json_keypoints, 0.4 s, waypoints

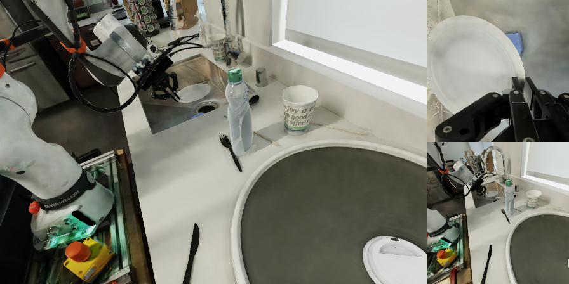R 385 281 2, 40 -1 -92, -91 -7 -40, 10. Camera 283 -482 415, 20 71 -67, 89 -41 -18
{"arm": {"points": [336.9, 282.0, 112.4, 398.7, 282.0, 8.4, 371.0, 279.8, -3.6]}}

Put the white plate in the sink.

{"arm": {"points": [334.5, 310.9, 50.6, 380.7, 341.6, -56.3, 365.3, 331.3, -64.0]}}
